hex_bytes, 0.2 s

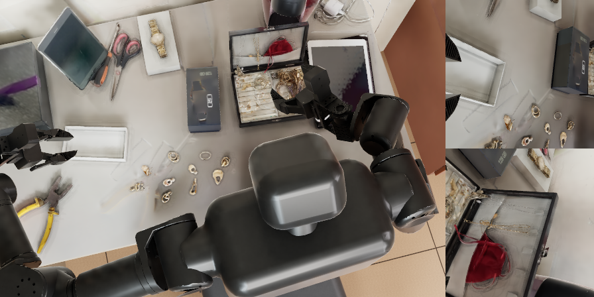R 159 1359 555, -52 53 67, 78 -1 62, 94. L -386 1372 379, 67 70 27, 29 9 -95, 33. Camera 1497, 0 97 26, 100 0 0

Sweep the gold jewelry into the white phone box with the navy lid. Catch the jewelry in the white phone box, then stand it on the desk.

80D6F987C7D17F78300007218027F468775D8E8A8F
